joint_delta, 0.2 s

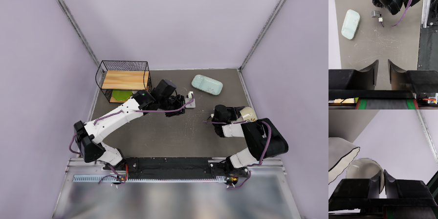R joints 16 91 22 46 65 -113, 320 -387 137, 63 -76 -18, 62 34 71, 10. L joints -49 87 84 -44 17 36, 242 -13 228, 21 -68 -70, -97 -7 -22, 31. Camera -104 20 854, 49 6 -87, 5 -100 -3

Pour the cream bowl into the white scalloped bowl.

R507497482532530494490
